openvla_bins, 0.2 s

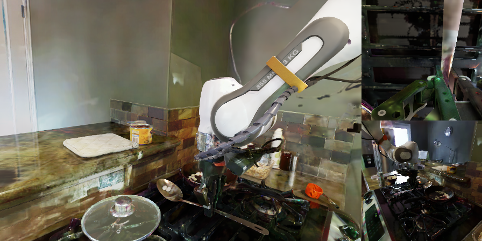R 78 240 579, -4 98 17, -61 11 -78, 13. Camera 413, 6 -98 -18

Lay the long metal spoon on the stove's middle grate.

128 128 128 127 128 129 129
